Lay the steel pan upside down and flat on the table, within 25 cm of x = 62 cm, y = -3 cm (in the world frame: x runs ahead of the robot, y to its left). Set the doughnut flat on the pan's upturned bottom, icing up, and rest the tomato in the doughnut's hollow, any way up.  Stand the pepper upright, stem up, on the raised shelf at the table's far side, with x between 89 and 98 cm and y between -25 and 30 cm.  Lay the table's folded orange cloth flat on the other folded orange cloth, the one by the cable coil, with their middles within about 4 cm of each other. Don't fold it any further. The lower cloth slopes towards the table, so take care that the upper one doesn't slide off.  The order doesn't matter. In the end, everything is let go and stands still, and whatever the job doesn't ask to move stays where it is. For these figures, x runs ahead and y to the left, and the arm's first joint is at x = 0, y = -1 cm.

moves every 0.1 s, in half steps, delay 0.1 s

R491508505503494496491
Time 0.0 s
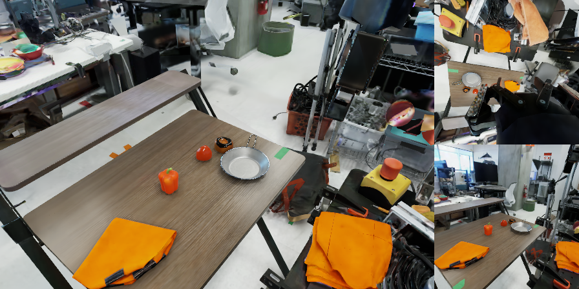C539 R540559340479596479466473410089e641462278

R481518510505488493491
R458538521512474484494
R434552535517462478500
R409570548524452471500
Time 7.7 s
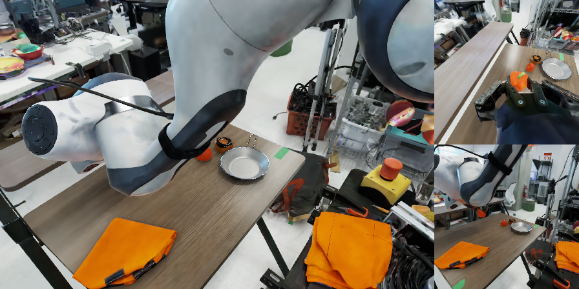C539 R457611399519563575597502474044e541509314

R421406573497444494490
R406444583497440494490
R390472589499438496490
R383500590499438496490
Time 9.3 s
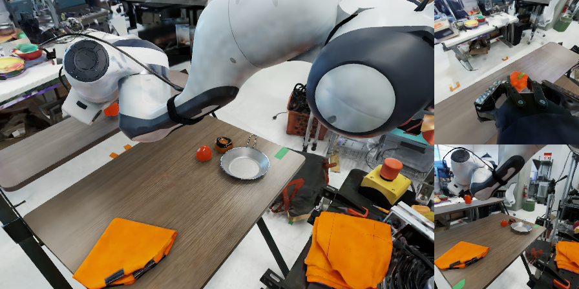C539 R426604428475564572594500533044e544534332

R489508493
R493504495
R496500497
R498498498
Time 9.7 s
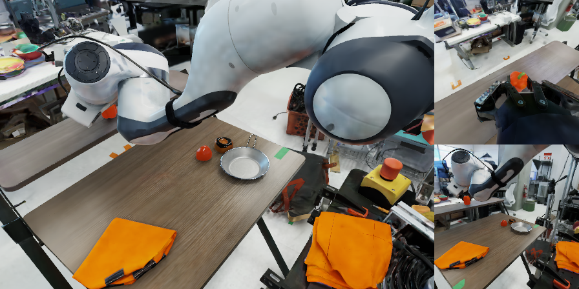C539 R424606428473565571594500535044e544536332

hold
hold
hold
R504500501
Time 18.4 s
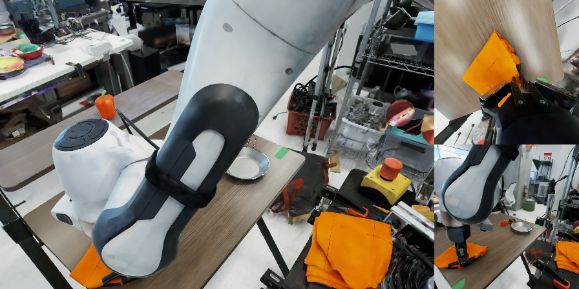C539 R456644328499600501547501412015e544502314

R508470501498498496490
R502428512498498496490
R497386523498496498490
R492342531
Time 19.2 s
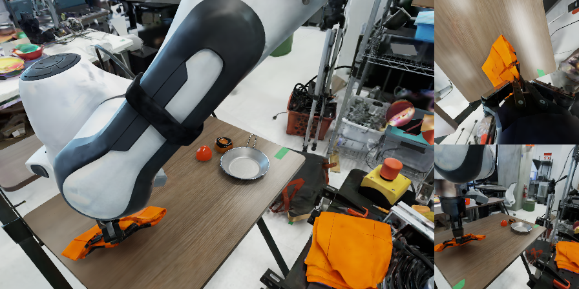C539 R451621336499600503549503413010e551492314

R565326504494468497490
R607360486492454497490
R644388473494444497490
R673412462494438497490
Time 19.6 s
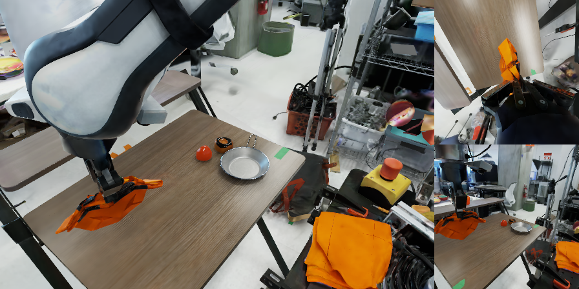C539 R455599339499600503561503421010e560481313

R686422456496434497490
R690430455496432499490
R688436458498432502490
R688448460499432504490
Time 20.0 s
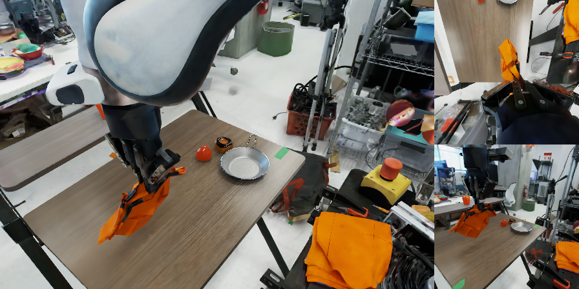C539 R475590336502600500583498445010e575468308

R688456460501432504490
R689468462501432504490
R687476462503432506490
R685484466503434506490
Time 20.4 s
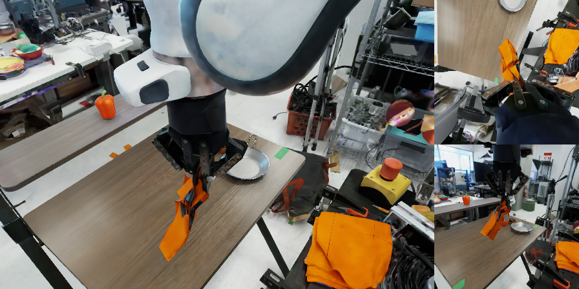C539 R497586331503600499597497476010e592460299

R684490470503436506490
R679506477501448504490
R669520480499456504490
R655536486496472501490
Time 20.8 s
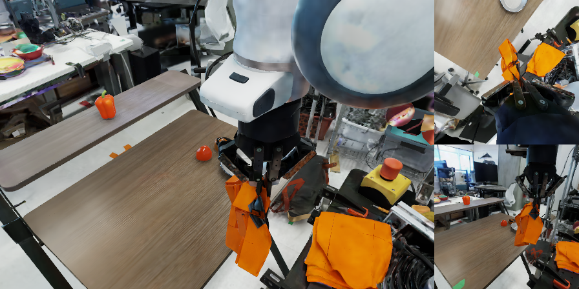C539 R520587329504600499600496505010e608456289

R642546492494484497490
R633544497493492493490
R627538502491494489490
R626534508490494487490
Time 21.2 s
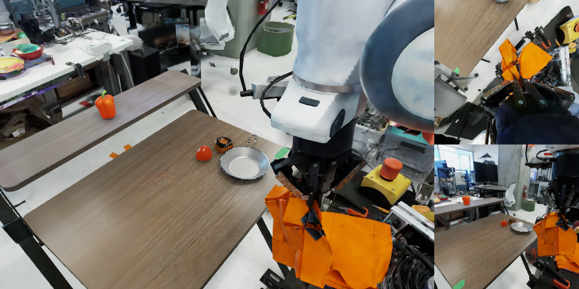C539 R539594329509599495599492513010e615456285

R629534514490496483490
R631538511490496481490
R628544510489496479490
R620556507490496481490
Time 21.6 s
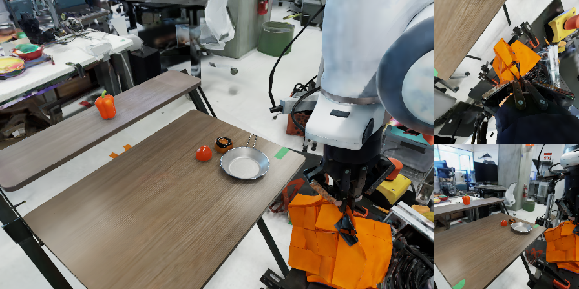C539 R555600332517598490598484514010e615456287

R611566504488496481490
R599576501488496483490
R585584503490494485490
R573584501491494489490
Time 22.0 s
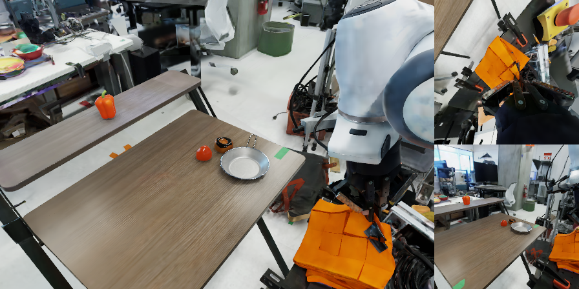C539 R569609334527595485596475515010e610456292

R564584498491496491490
R552568497493498493490
R542556497493498495490
R526532497
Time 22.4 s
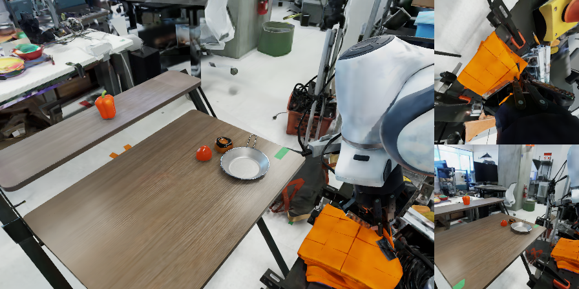C539 R577620334532593482594471517010e601458303

R516516498
R512506496
R512502496
R512500496
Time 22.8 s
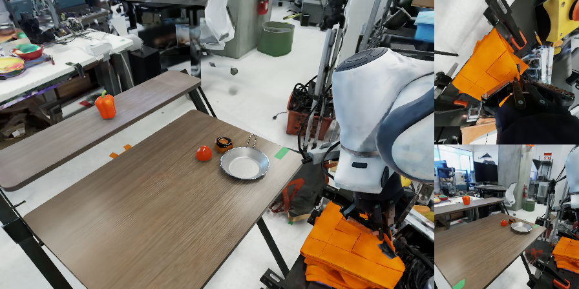C539 R578623335533592481594470518010e598460307

R511500494
R511500494
R509500493
R509500493
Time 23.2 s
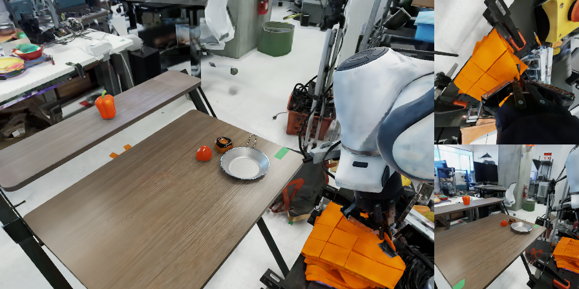C539 R579623335533593481594470517010e598460307

R507500491
R507498491
R505498491
R505498493
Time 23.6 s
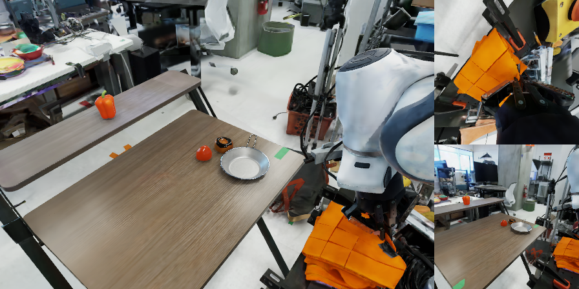C539 R579623335533593481594470517010e598460307

R503498494
R503498496
R501498496
hold
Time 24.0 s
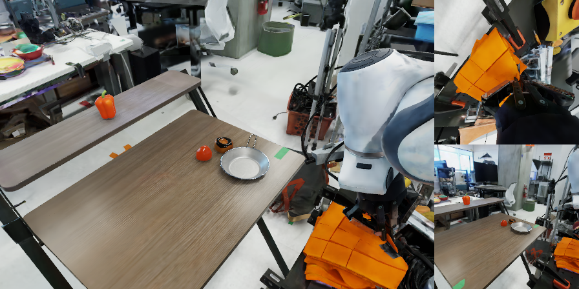C539 R580623334533593481594470518010e599459307

hold
hold
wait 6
R500498500500500500524
R500496500500500500524
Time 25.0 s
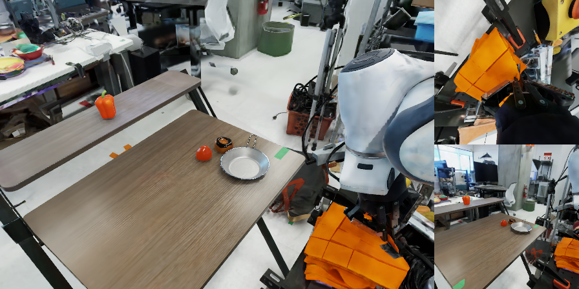C539 R580623334533593481594471518010e599459307

R500496500500500500523
R497496504502500500514
R489478511502504500500
R486462516504508498500
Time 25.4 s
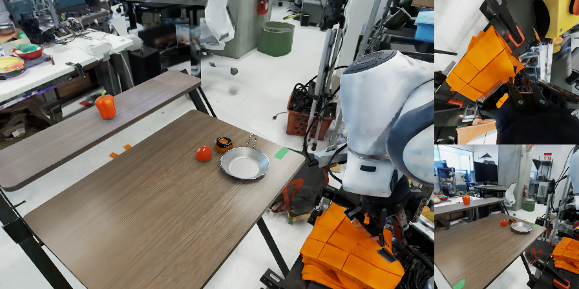C539 R581623333533592481594470518034e599459306

R476432529505522493500
R465406541507534491500
R448412567510556485500
R439428587514572480500
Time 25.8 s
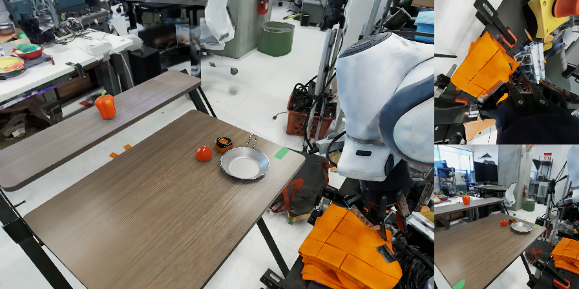C539 R580616336535591478594466509034e603458302

R435462603515588474500
R436492613512596470500
R437518619510602468500
R437532623508604467500
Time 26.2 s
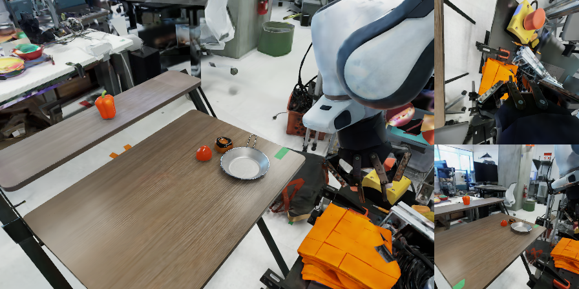C539 R572607347534590472585458468034e601459305

R435540625508604465500
R434540628509604463500
R432538630509604463500
R432536630510604464500
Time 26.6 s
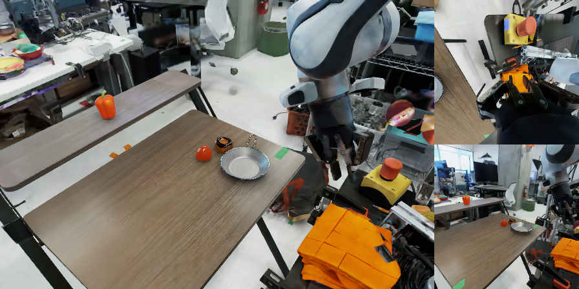C539 R565610363530587460551450430034e591466320

R434534630510602464500
R436532629510602464500
R436532629510602464500
R436532629510602464500
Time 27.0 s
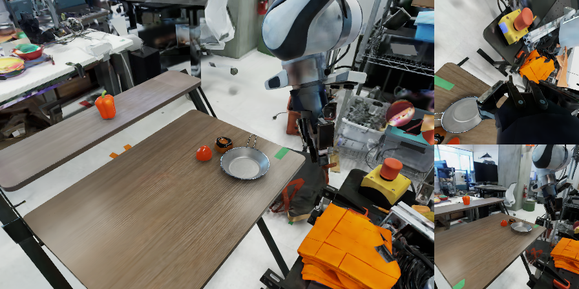C539 R556613378521585452502451413034e584475332

R436534629509602463500
R438534631509602463500
R438536631509602463500
R438536629512602464500
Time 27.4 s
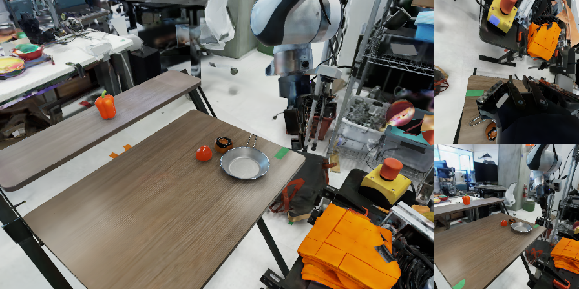C539 R548616395509586450451459423034e579484341

R440536629512602464500
R442534626510602464500
R442534626510600464500
R442534626510600464500
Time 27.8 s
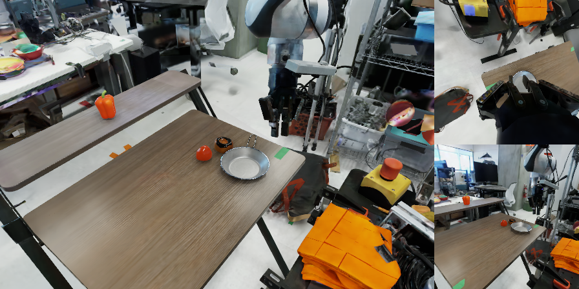C539 R540619411497589454414474456034e576494347

R445534620508594465500
R446534614508590467500
R454534599506576471500
R458532584507566473500
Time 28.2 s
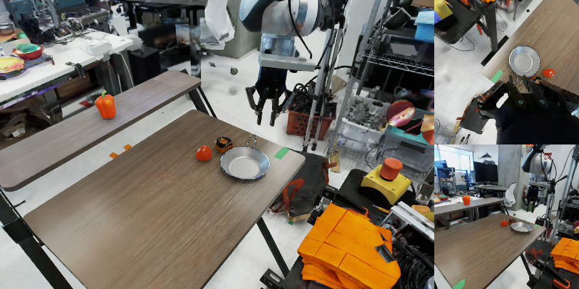C539 R533621427490592461401489501034e573503352

R468528565505550479500
R474524550504538483500
R482520533502522488500
R487516522501514490500
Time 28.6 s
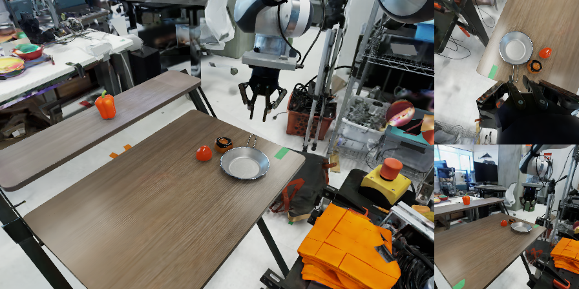C539 R529623435488593467403497525034e572510354

R492514513499508492500
R493514509499506494500
R495514507499504494500
R495512507499504494500
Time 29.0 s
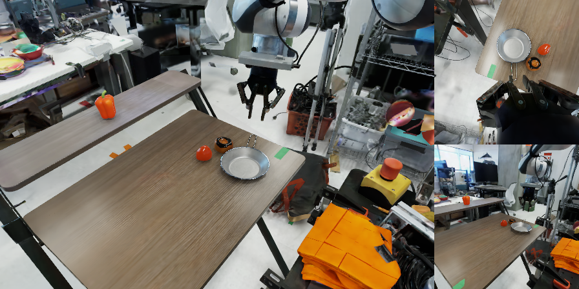C539 R528624437489594467404498528034e572512355

R495512505
R495508505
R496506502
hold
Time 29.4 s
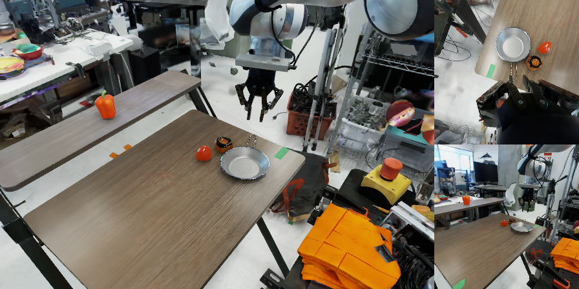C539 R527625437490594467404500529034e571515355

hold
R504496499
R502496500
R502496498
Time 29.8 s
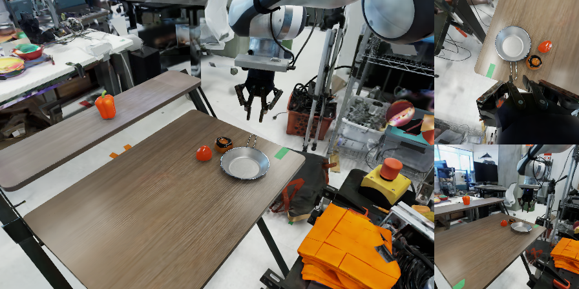C539 R527626438491594467404501529034e570516355

R502496498
R502496498
R502496498
R502496498
R500496498
R499512494498500502528
R499526490498500500528
R498554484498498498524
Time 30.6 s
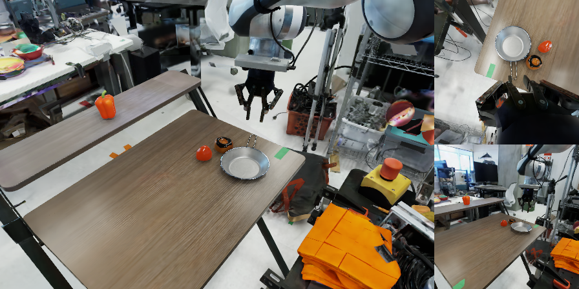C539 R527626438491594467404501529043e570516355

R497580478499498496514
R495592476
R493596481501498496500
R493580489
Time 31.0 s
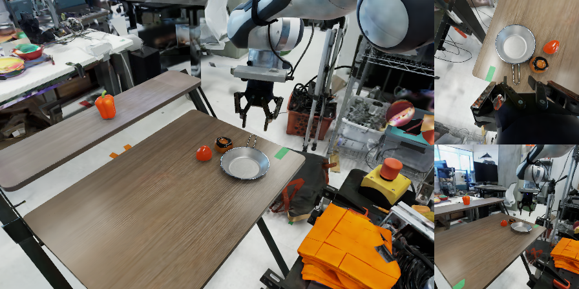C539 R527634434492593464404503529062e569519356

R493564495
R490540503506500499500
R491524509506500499500
R489516511506500501500
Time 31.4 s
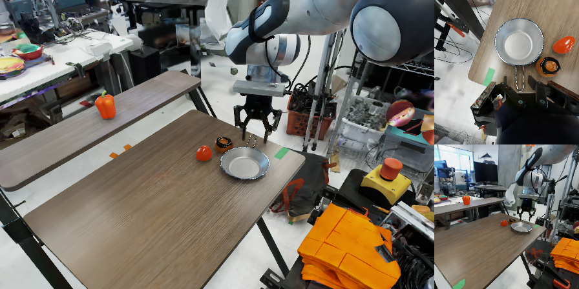C539 R528642431494593463404505528062e568523356

R489514511506500501500
R489514511506500501500
R491514511506500499500
R493514509
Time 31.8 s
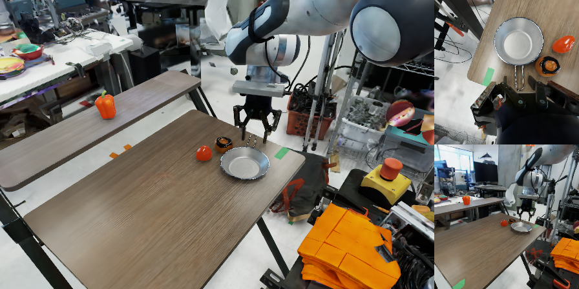C539 R527642432493593464404504528062e568523356

R495512505
R497508504
R498502502
hold
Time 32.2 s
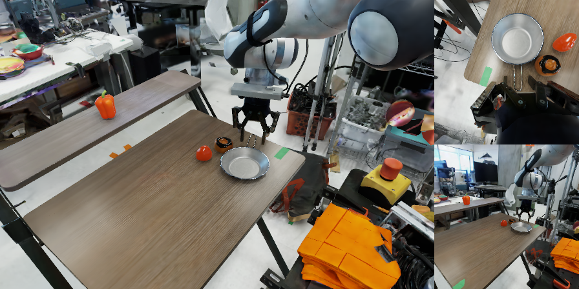C539 R526644432494594466404504528062e568524356

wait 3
R504500499
R504500499
R504500499
hold
R504500499
R504498499500498500460
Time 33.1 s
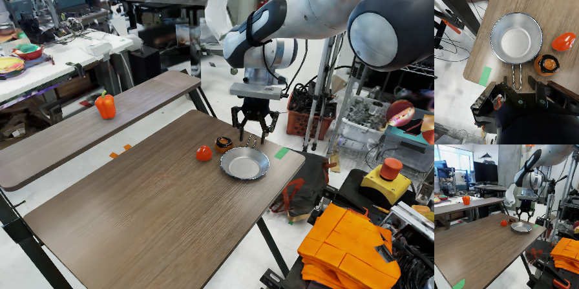C539 R526644433494594466404504529062e568525356

R504498499500498500460
R504496499500498500460
R504496499500498500460
R504496498500498500463
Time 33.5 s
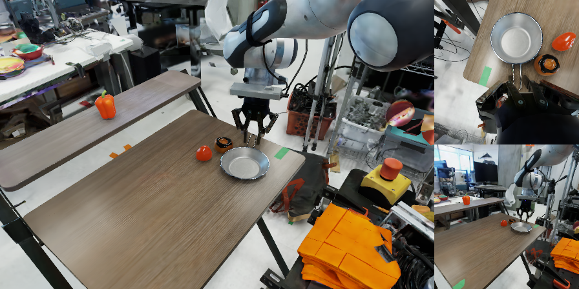C539 R526644433494594466404504529032e568525356

R502496498500498500473
R501482496500500500477
R501466492500502500477
R496448472500516500477
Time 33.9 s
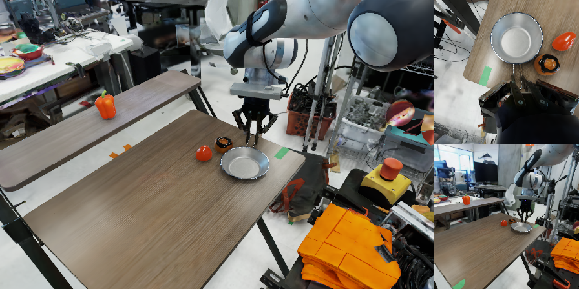C539 R526643433494594466404504529023e568524356

R493434448500528500490
R487438411498548500490
R478448378498562502490
R477466354498570502490
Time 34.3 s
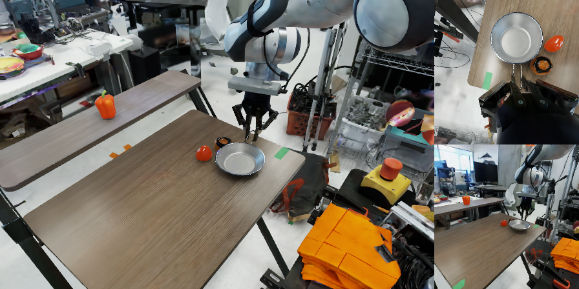C539 R524638430490594468409504542023e567516352

R480480341498572502490
R487488348498566500490
R492494360498560500490
R498504391498546502490
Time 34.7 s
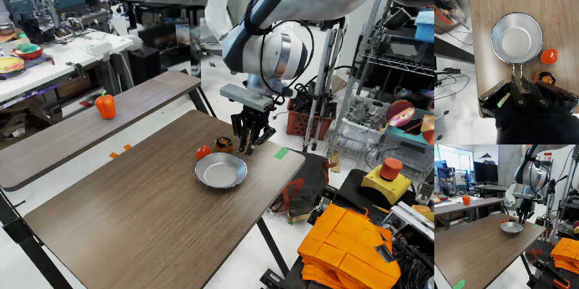C539 R519638412480594473427504568023e563502343

R501516417500536502490
R503518447500524502490
R504518467500516502490
R500506482501510504490
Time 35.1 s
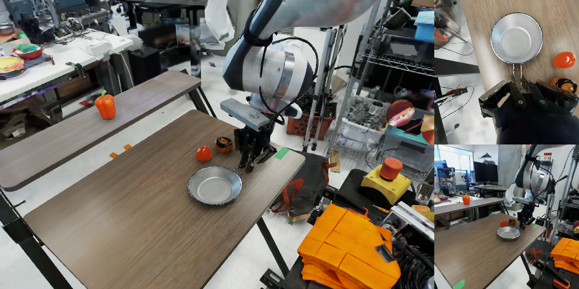C539 R519642401477594476438505579023e562497338

R496498488501508504490
R495496493501506504490
R495496493501506504490
R495496493501506504490
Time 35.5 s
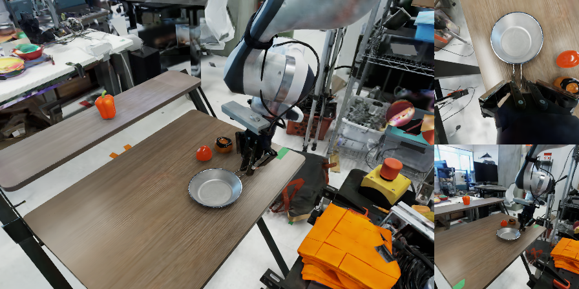C539 R520643400476594476440505580022e562497338

R495496493501506504490
R495494493
R497494494
R499492496
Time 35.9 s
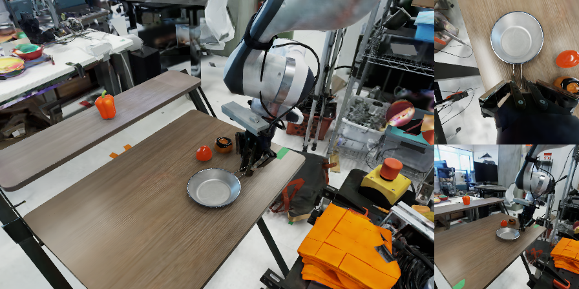C539 R519644400475594477442504581022e562497338

R500492498
R500492500
R500494500
hold
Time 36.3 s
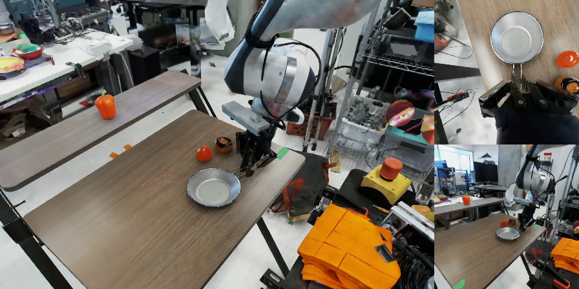C539 R519643399474594477442504581022e562496337

hold
hold
hold
R500502500500498500540
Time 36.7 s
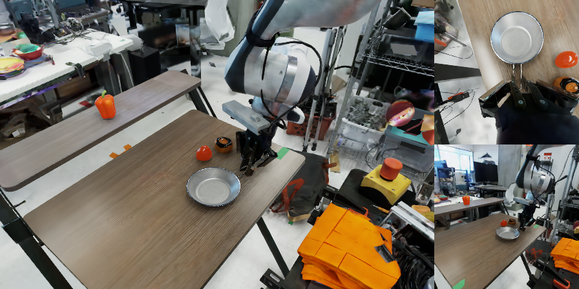C539 R519643399474594477442504581022e563496337

R500500502500500500540
R498498500495500507539
R498494500490500513529
R498490500478500531519
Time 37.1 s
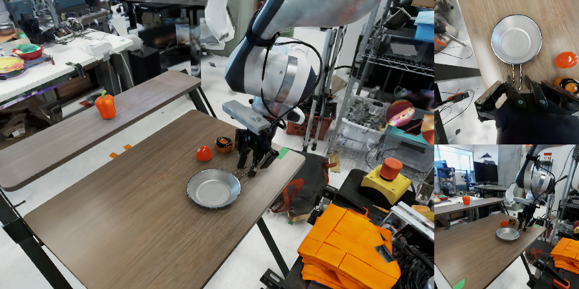C539 R519642399473593477442503581047e563496338

R496486501467502545510
R495486507461502553500
R494492513457502560500
R492506515461502553500
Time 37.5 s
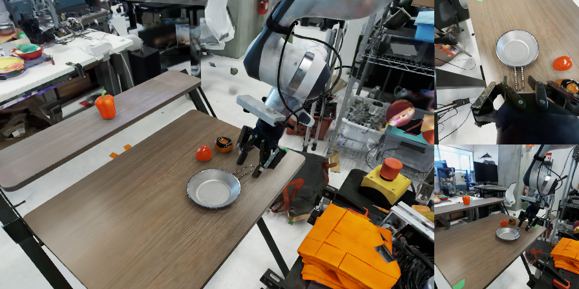C539 R519639397454581464442504581062e571497345

R488522514466500547500
R487536508474500534500
R484542504483498522500
R484538502489498511500
